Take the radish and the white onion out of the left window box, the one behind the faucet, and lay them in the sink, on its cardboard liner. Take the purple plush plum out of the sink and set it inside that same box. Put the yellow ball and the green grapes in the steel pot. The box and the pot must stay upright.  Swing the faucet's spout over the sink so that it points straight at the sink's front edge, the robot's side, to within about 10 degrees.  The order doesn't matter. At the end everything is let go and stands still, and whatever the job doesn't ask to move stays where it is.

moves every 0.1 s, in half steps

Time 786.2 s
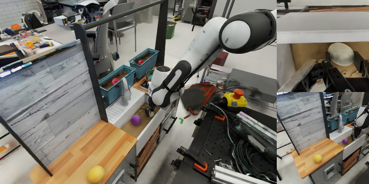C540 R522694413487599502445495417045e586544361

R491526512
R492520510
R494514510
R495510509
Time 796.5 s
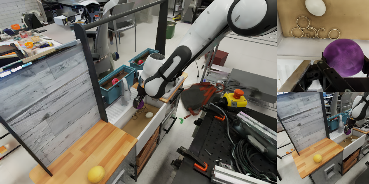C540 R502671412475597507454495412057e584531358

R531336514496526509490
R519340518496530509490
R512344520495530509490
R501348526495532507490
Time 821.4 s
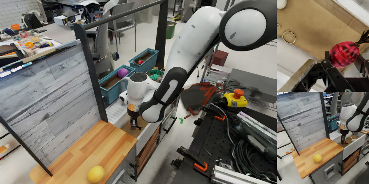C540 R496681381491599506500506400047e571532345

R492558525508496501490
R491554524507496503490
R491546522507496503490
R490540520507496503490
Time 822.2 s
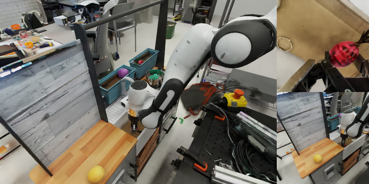C540 R496693383491599507501507400047e570543346

R490526515506498500490
R492522514506498500490
R493516512506498500490
R493510512506496500490
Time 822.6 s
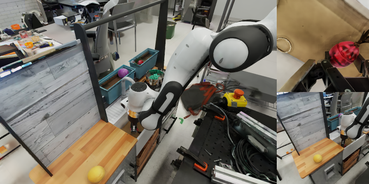C540 R496695384491599507501507400047e570546346

R494506510506496500490
R494504510506496500490
R496504511506498500490
R496504509
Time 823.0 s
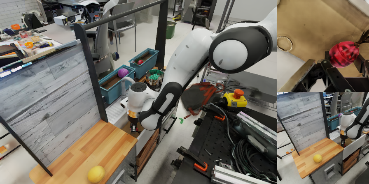C540 R495696384491599508502508400047e570547346

R498504506
R497502503
hold
hold
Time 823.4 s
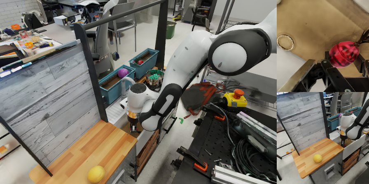C540 R495696385490599510503510401047e570548345

hold
hold
hold
hold
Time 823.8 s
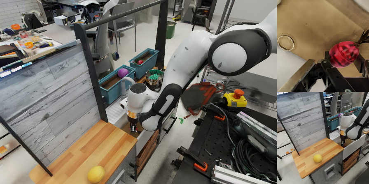C540 R495696385490599510502510401047e570548345

R503498499498500499540
R503498499498498499540
R503498499498498499540
R503498499498498499532
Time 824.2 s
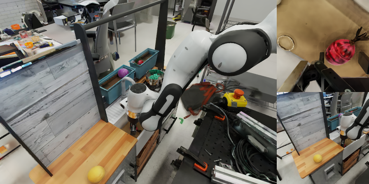C540 R495696385490599510502510401069e570548345

R503498499498500499523
R503498499498500499513
hold
hold
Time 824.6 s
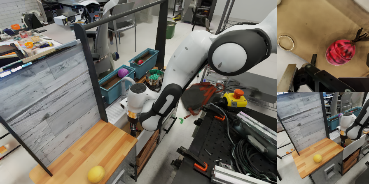C540 R495696385490599510502510401087e570548345

hold
R503480497
R505462493
R509424488
R516390481
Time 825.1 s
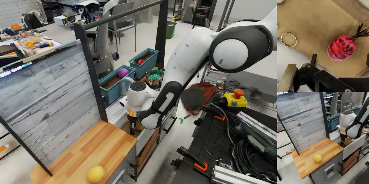C540 R494692386489599510501510401087e570544345

R520356465497508497500
R523336451495514496500
R520334426494524493500
R517340406492528493500
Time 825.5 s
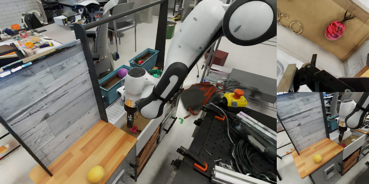C540 R492674383489599510497510400087e571528344

R505358382492532493500
R494374367492534493500
R484392359492536493500
R478402358492536493500
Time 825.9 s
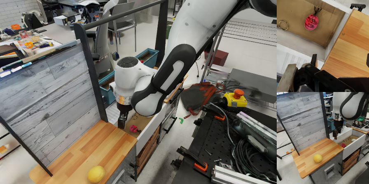C540 R486654364492599507482506402087e571510333

R471414360491538495500
R467422363493538495500
R462432365493538495500
R459440364493538495500
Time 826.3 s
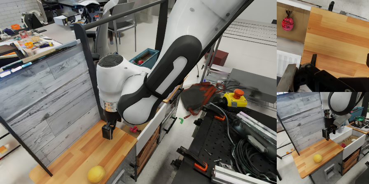C540 R478643343494600505467503406087e569503322

R453454362493538495500
R444464362493536495500
R440492372495534496500
R439516382494532498500
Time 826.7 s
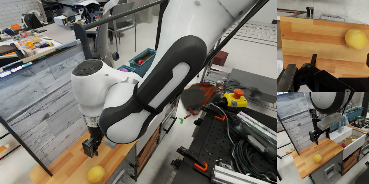C540 R471638325496600503455501411087e567502313

R444550405496526499500
R452580425497520497500
R463588458499514497500
R471584480499512497500
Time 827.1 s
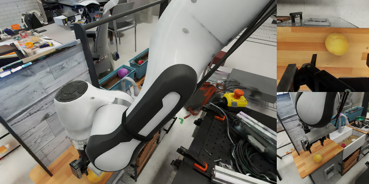C540 R466646310497600501447500415087e562509308

R476558495500510500500
R478532500500508500500
R481512499499506502500
R484502496499506502500
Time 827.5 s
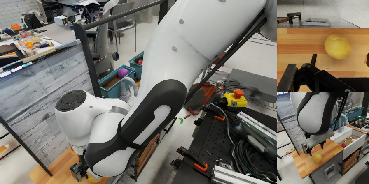C540 R464651311498600501446500416087e560515308

R489502496499506502500
R491504495500506500500
R493506495
R495506496
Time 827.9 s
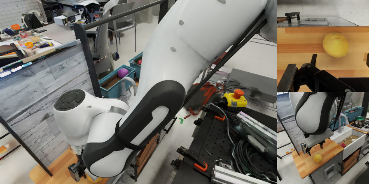C540 R463651310497600501445499417087e559515307

R499504497
hold
hold
hold
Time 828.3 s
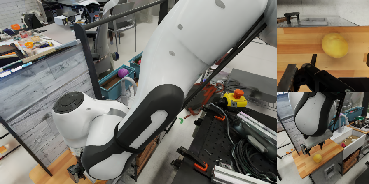C540 R463651310497600501444500417087e559516306

hold
hold
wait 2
R497524501
R494548504501500503500
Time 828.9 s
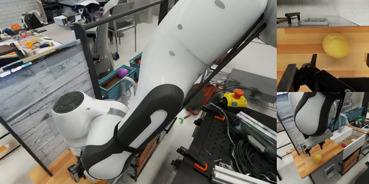C540 R463652310498600502444500417087e559517306

R493566506
R489574506
R485570505
R481558504502498507500
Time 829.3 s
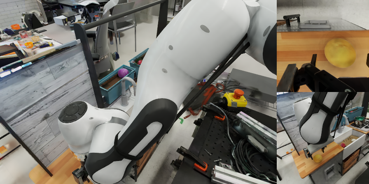C540 R464662311499600501444501417087e557523307

R480546503502498507500
R481534504502498505500
R481528504502498505500
R483524504502498505500
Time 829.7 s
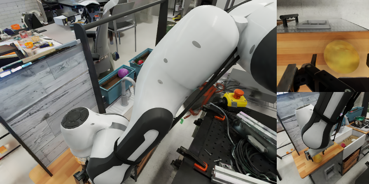C540 R463666311499600501443500418087e556527307

R486524503502498505500
R486524503502498505500
R488522504502498505500
R488516504504498506500
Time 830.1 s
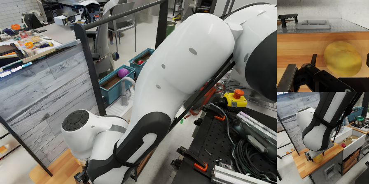C540 R463669311499600501443500418087e555530307

R489512502504498506500
R489506502502498505500
R489504502502498505500
R489504502502498505500
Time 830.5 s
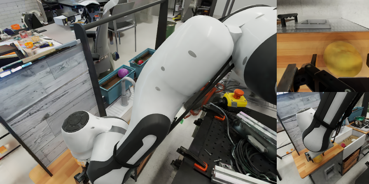C540 R463670311499600501443501418087e555530307

R490504503502498505500
R493506502
R495504502
R497502501
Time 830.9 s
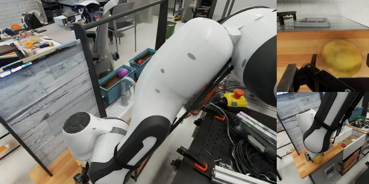C540 R462670311497600502444500417087e555531306

hold
hold
hold
hold
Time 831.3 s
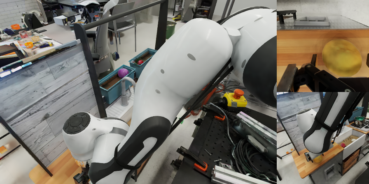C540 R461670311497600502444500417087e555531306

hold
hold
R500500500500500500460
R502500501500500500460
R502500501500500500460
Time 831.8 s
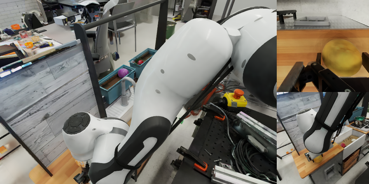C540 R461670311497600502444500417068e555531306

R500500500500500500460
R500500500500500500460
R501500498500500500460
R503500499500500500460
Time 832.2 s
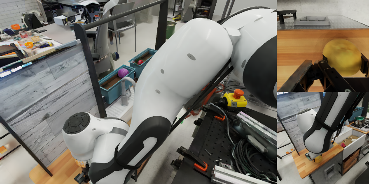C540 R461670311496600503444500417054e555531306

R503478499500500500460
R504456501
R517424517
R533396532
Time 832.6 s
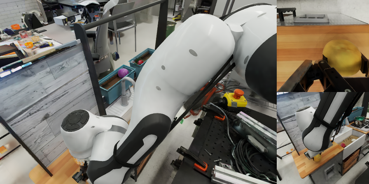C540 R460666312495600503444500417054e555528307

R560378560499504497490
R582370581498506495490
R601376599496508494490
R611386607496508494490
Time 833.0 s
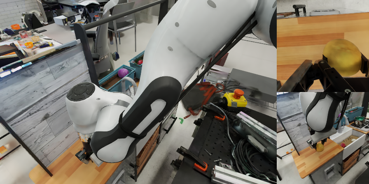C540 R465651325494600504439500421054e561514311

R614400609496508494490
R613410608493508495490
R611420607493510495490
R606426608493510497490
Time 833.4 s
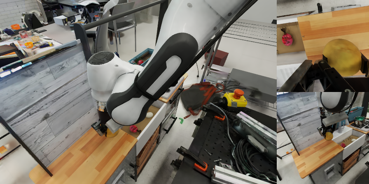C540 R477639346496600505433501425054e569502319

R604434609493512497490
R599438609493512497490
R597442609493512497490
R595444610491512496490
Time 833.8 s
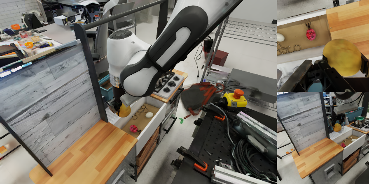C540 R487633364496600506428501431054e576496325

R593448609491512496490
R590450610490512498490
R588454611490510498490
R584456610490510498490
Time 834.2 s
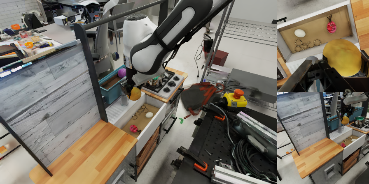C540 R498627385497600505422501438054e582493331

R579458612492510499490
R573460616491512501490
R568464619491512501490
R565468620489512500490
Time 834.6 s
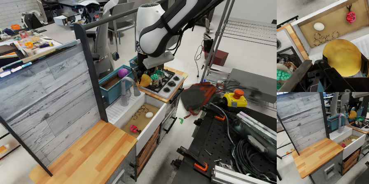C540 R512621407498600505416501446054e588493338

R562474623489510500490
R556482627490510503490
R553496630490510503490
R549504633490510503490
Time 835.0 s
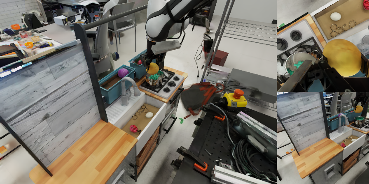C540 R524617428499600505411501454054e592496345

R547518634490510503490
R541528636490508503490
R534550629490506505490
R525568623492504505490
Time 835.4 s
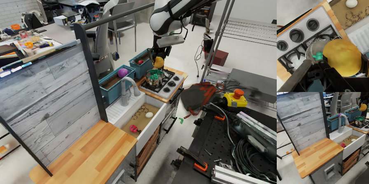C540 R533621448500600504408502461054e593506354

R512588601492500505490
R502602584492498505490
R490592554493496506490
R481576531493494506490
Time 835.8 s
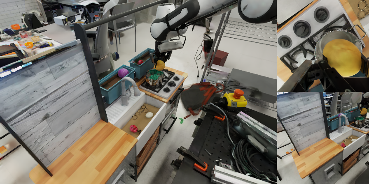C540 R537634460501600503407502463054e593522362

R480544514493494506490
R480516507493494506490
R484498502493494506490
R487490499493494506490
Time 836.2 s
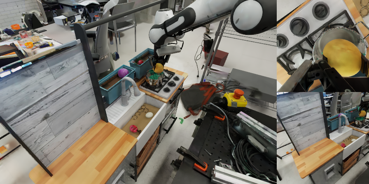C540 R535639462501600504407502463054e592529363

R489492496493494506490
R492496493492494505490
R494500493493496506490
R497502497496498505490
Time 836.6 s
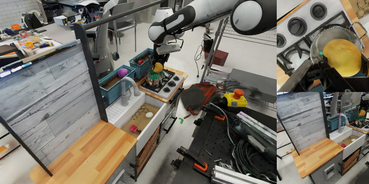C540 R534638461499600501408499461054e592529364

hold
hold
hold
hold
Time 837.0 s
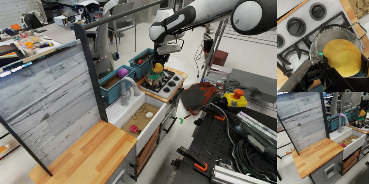C540 R534638461498600501408498461054e592530364

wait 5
R499528502
R497558501500504500490
R495564502
R493572506
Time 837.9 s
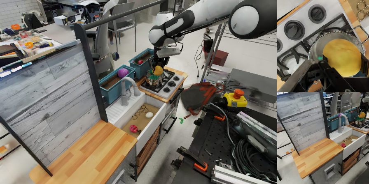C540 R535644460498600499408498461054e592534364

R492568510
R490560513504504501490
R490550515506504502490
R490540515506506502490
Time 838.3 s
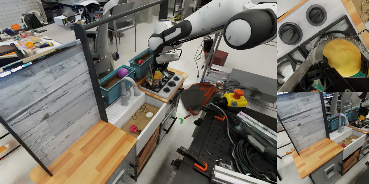C540 R534653460499600498408498461054e592541365

R492532514506506502490
R493528512504506501490
R493524512504506501490
R493524512504506501490
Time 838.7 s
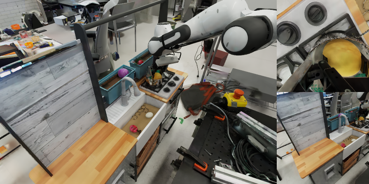C540 R534657460498600499408498461054e592545365

R494524510504506501490
R495522509504506501490
R495516507
R493510506
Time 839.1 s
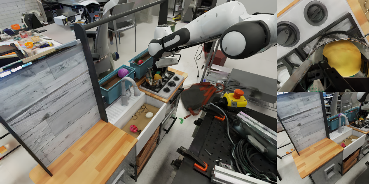C540 R534659460498600499408498461054e592548365

R493506508
R493504508
R495504507
R496504505
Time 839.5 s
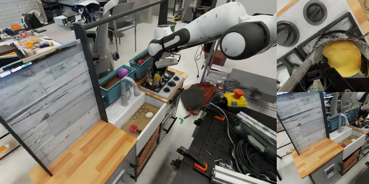C540 R534659461498600500408498462054e592549365

R496504505
R496504505
R497502503
hold
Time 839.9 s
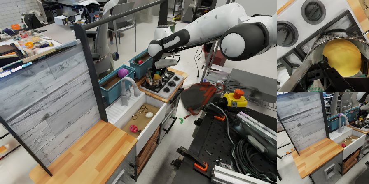C540 R533660461497600500407497463054e592549365

hold
hold
hold
R502500501501498498514
R503500499499498497514
